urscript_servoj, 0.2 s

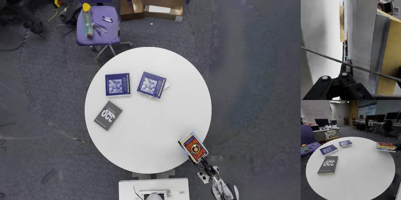R joints -106 65 32 -103 51 102 -61, 366 -404 84, 86 52 2, -2 -1 100, 57. Camera 745 2 1168, 10 -1 -99, -4 -100 0
servoj([-1.8536, 1.1331, 0.5596, -1.7971, 0.8904, 1.7869, -1.0659])
rq_move(89)

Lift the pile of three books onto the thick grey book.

servoj([-1.8495, 1.1416, 0.5590, -1.7926, 0.8904, 1.7902, -1.0682])
rq_move(203)
